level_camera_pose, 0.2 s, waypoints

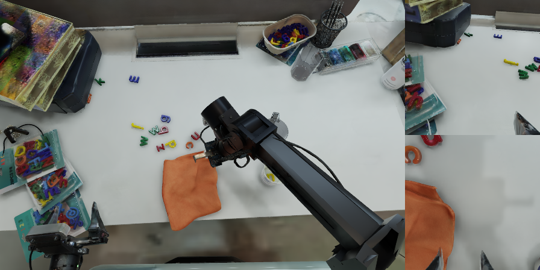R 56 655 209, -9 98 16, 95 4 31, 30. L -300 638 64, -9 20 98, 99 -3 10, 88. Camera 755, 0 93 37, 100 0 0
R514664302491598516595504531030 L425660266491520598599497510088

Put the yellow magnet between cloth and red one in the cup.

R504669307489597521593503536030
